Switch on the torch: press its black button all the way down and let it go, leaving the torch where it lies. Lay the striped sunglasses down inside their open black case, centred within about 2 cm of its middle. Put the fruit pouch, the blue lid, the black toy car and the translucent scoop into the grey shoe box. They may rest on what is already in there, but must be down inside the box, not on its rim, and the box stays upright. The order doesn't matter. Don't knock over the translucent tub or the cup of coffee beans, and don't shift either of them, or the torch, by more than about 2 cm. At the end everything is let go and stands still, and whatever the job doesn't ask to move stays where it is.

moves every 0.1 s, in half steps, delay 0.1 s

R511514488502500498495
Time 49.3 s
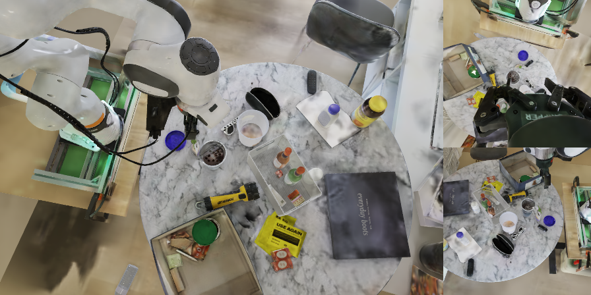C573 R478700331484599507499493600088e376602351

R521528476504500499495
R535546458509500498489
R543560445511500498493
R549566438513500496487
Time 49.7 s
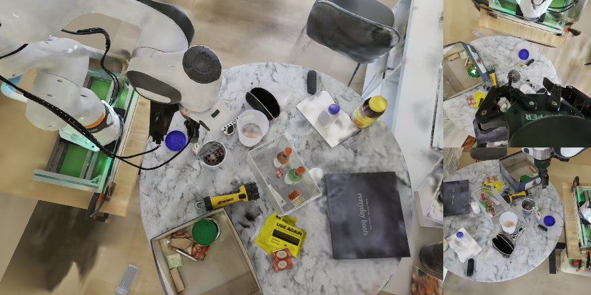C573 R481705328485599509500491600076e381601349

R553566437513500496493
R557564436513500496487
R559562436513500496494
R562560435513500496488
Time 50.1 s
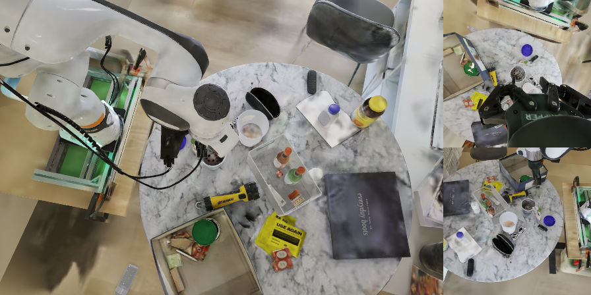C573 R486714320486598514500486599064e391600346

R562562435513500496494
R562562433513500496486
R562564433513500496491
R563564431513500496486
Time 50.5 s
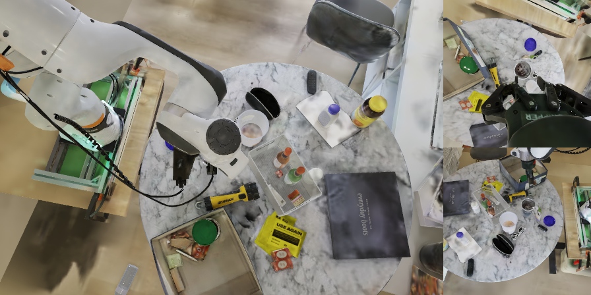C573 R492723312488597520500480598051e404601342

R563564431511500496494
R563564431511500496488
R563566431511500496493
R563566429511500496488
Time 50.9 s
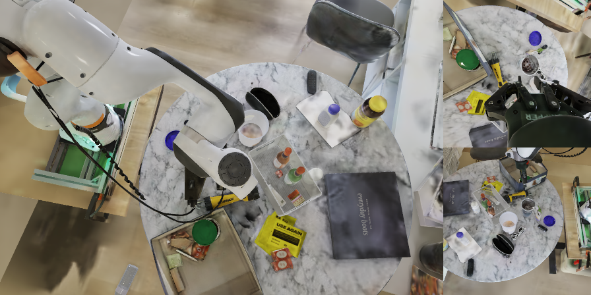C573 R499732304489596526501474597037e419604338

R563566429511498494493
R563568429511498494488
R561568428511498494493
R561568430513500496488
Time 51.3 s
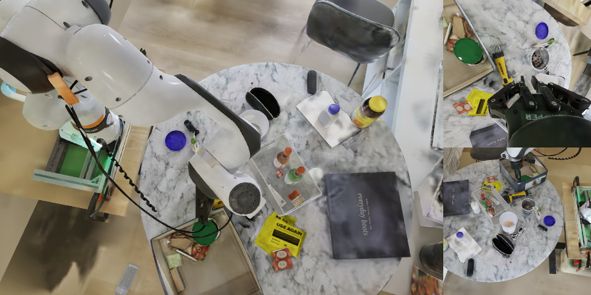C573 R507743294492595531501469595021e433612332

R560566432513500496493
R559564438515498497487
R556560446515498497493
R549548459513498496494
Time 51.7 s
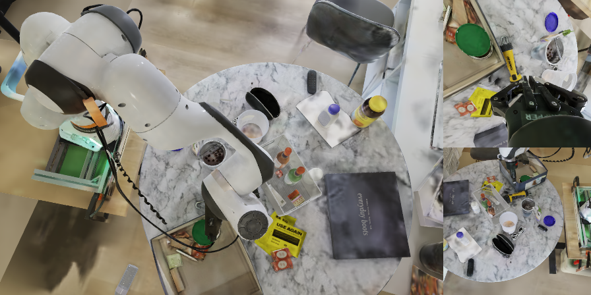C573 R513752285493593535501465594006e443621326

R541542469511498496494
R534536480509498496493
R529530485509498498495
R527524489509498498500
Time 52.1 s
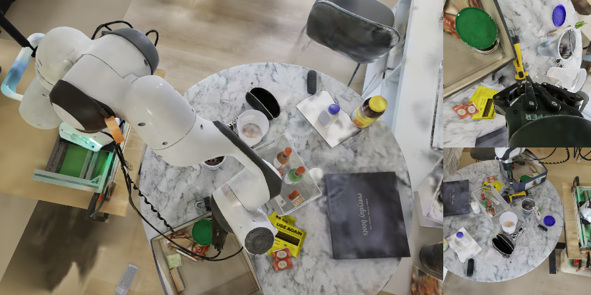C573 R517759281493593537501463593000e449628322

R522520490507498497500
R518512493507498497500
R515510499507500497500
R512510502507500497500
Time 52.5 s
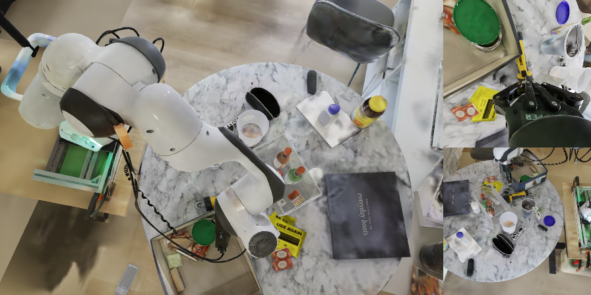C573 R519762280493592538501462593000e451631320

R509510506507500497500
R509512506505498497500
R507508504505498495500
R510504500505500495500
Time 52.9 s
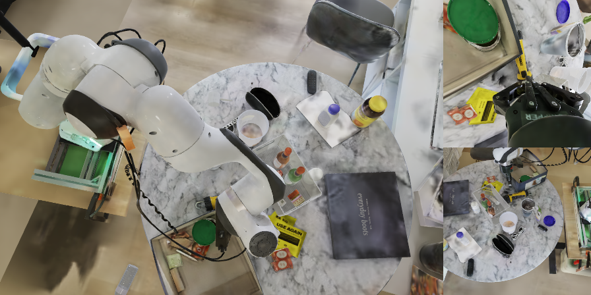C573 R519764282492592539501461592000e452632320

R509502498503500495500
R509500496
R509500496
R511500496
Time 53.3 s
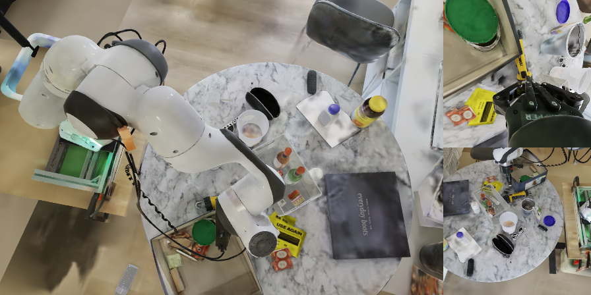C573 R519765282493592539501461592000e452632320

R509500496
R507500495
R505502497
R504502499
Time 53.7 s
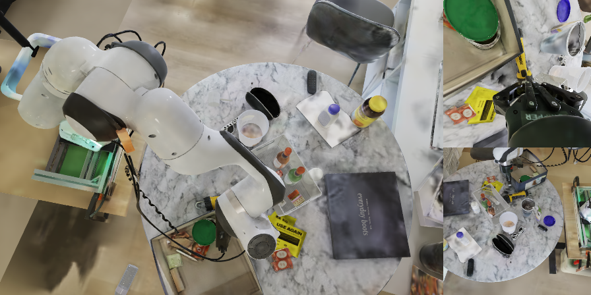C573 R519764281494591540500460592000e452632319

hold
hold
hold
hold
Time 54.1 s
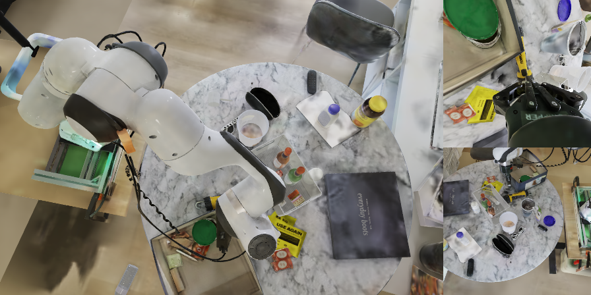C573 R520765281495591540500460592000e452633319

hold
R498516508
R499534514
R498550520
R495556524
R493552523
R493534517
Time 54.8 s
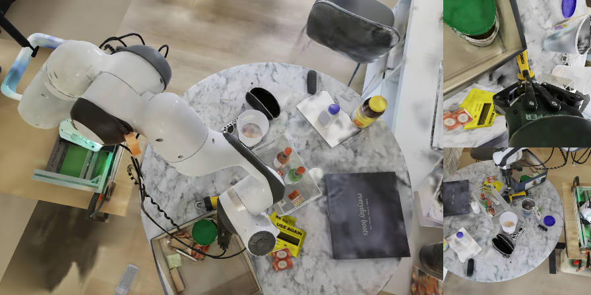C573 R521772284495591540500460592000e454636318

R493526515
R493518513
R493514513
R493516513
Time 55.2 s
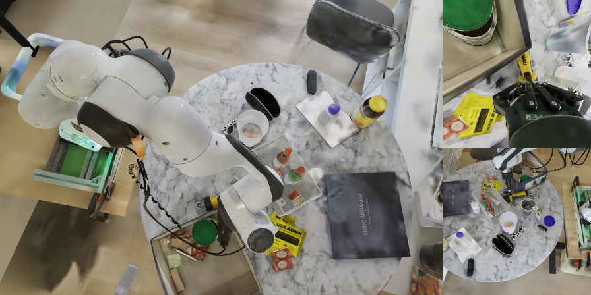C573 R521776285495591540500460591000e455638318

R491516515
R491514513
R491516515
R491522516
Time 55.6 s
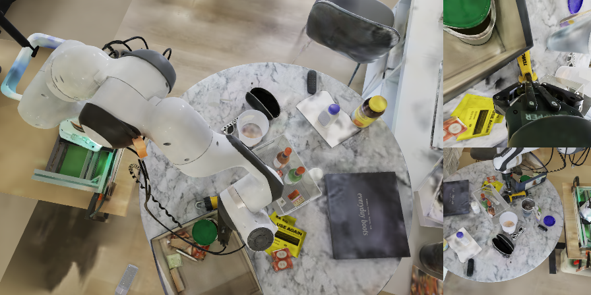C573 R521777286495591540500460591000e456638318

R491522516
R491522516
R491520516
R491520516
R491518515
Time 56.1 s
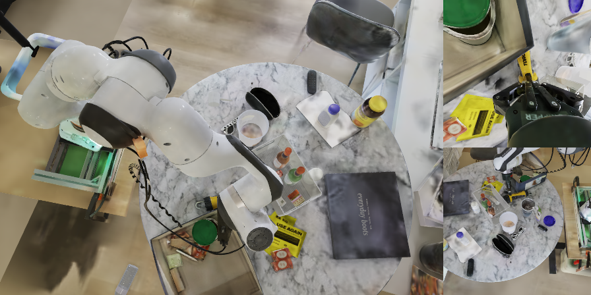C573 R521777286495591540500460591000e456638318

R491518515
R491518515
R491518515
R491518515
R491518515
R491518515
R491518515
R491518515
R491518515
R491518515
R491518515
R491498506
R493478496
R494438491
R493402484
R487382504
R479372522
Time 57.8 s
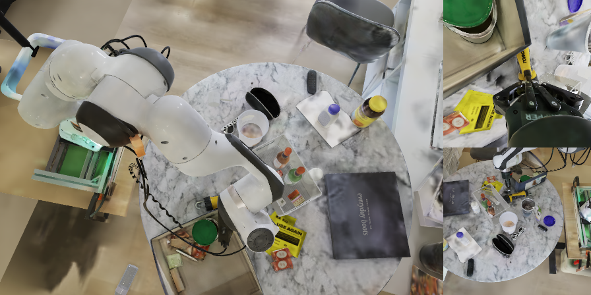C573 R523771284497592540499460592000e454635319

R467388553495496503514
R456410577487492502505
R448436598480488498506
R448452606473486493500
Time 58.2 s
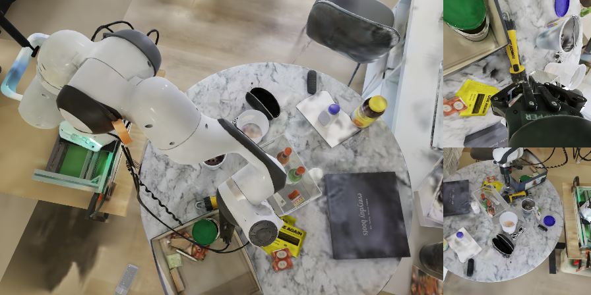C573 R523760290498592538495462592008e449627323

R446462610471486490506
R444464609469486490500
R443464605469484490506
R443464601470484488500
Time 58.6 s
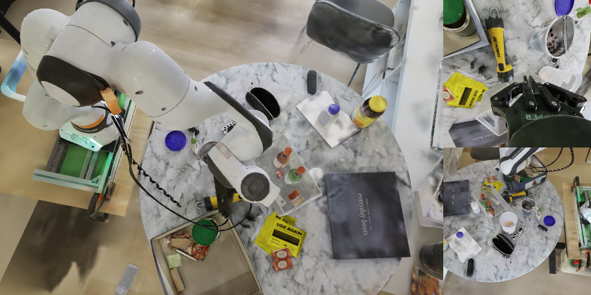C573 R520758307502597523484477596011e441617334

R446462599470484488507
R448464598470484488500
R450464596470484488506
R452464597470484488500
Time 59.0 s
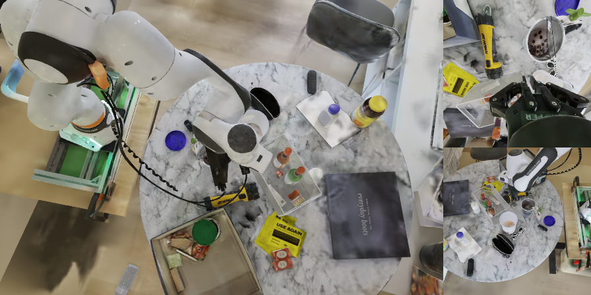C573 R517756321506599508474494596018e434611342

R454466597470486488507
R455466595472486488500
R455468593472486488506
R458468590472486488500
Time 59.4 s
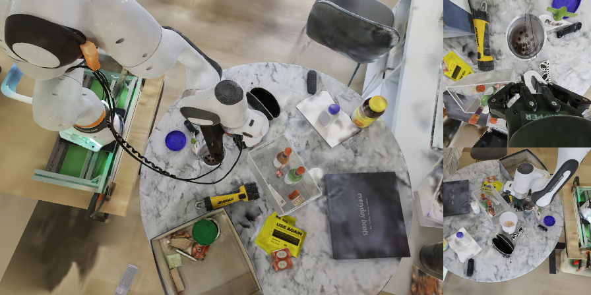C573 R514755335511599495465509593025e429608347

R461470586471486490505
R463470584471488490500
R466470581469488490506
R466470577467490491500
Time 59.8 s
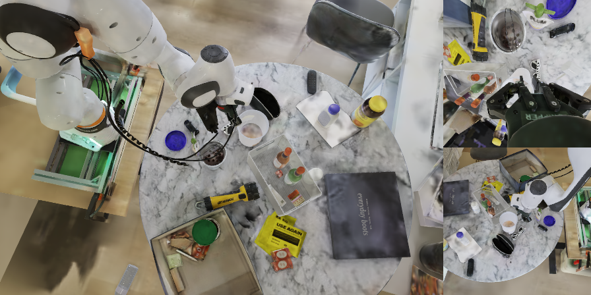C573 R510753353518597481456525586031e424606351

R469470573465490493507
R475470573465490493500
R486482569471494492506
R495496566477496491500
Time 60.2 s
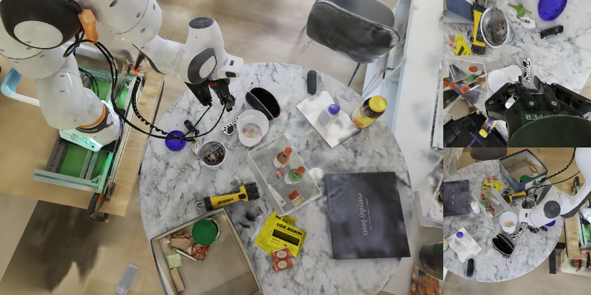C573 R505753367521593470450537578038e423605356

R508526542483500493506
R518554520487502495500
R528576491489504496500
R536582474491504496500
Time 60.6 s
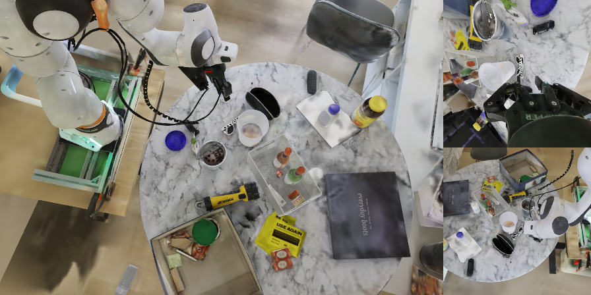C573 R503757375523591467449541576045e426607360

R536566474493504496500
R536554470495504497500
R534542470497502495500
R534532470497502493500
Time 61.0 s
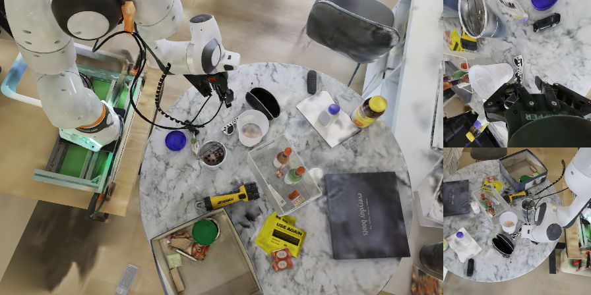C573 R505768373521591464449542575045e436613364

R531526469497502493500
R526520472497502493500
R523512476497502493500
R523508478497502493500
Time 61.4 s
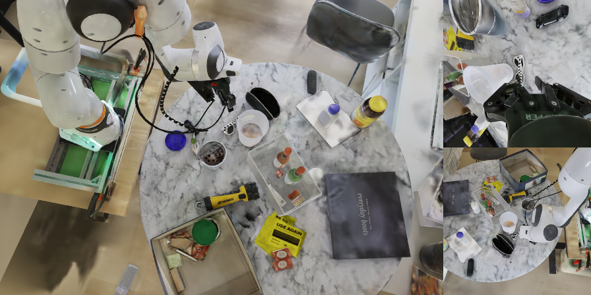C573 R507773371522591464449542575045e440616365

R523508478497502495500
R523508476497502495500
R523510476497502495500
R521506476497502493500
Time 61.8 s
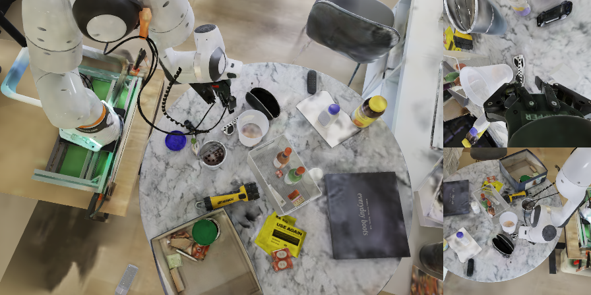C573 R508775371522591464449542575045e442618366

R519502477497500493500
R518496481497500493500
R518492483499502494500
R518490483499502494500
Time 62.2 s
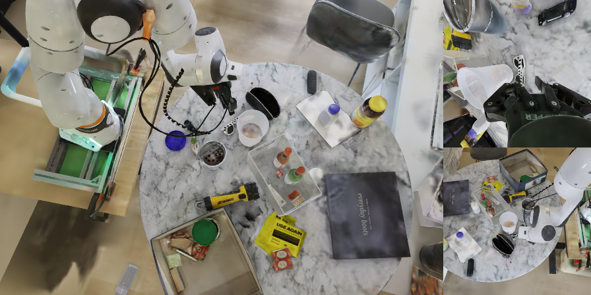C573 R508777370522591464449542575045e444619366

R518490481497502495500
R513492484
R508494489
R503496495
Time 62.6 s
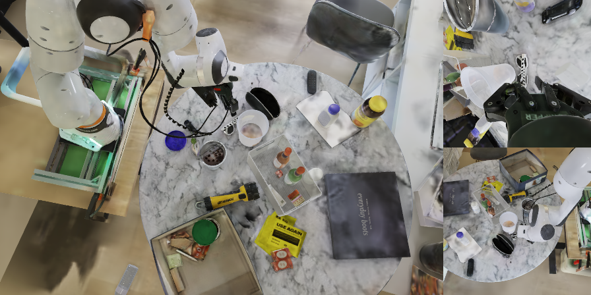C573 R510776368523590464451543575045e444619366

R501498496
hold
hold
hold
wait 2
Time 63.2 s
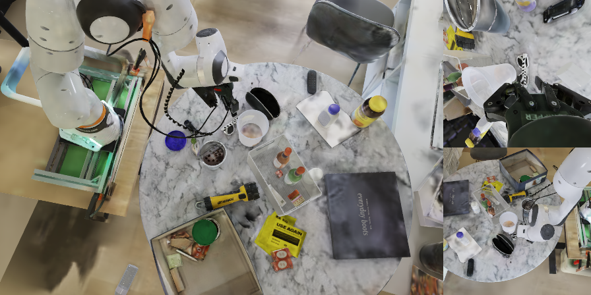C573 R510776368524590463451544575045e444619366

hold
hold
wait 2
R504516493500496500495
R507534483500494500495
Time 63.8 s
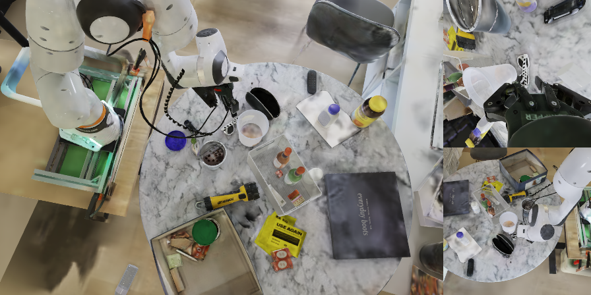C573 R511776367524590463451544575044e444620366

R511548478500494500492
R512556478
R513556484
R512552490506498501500
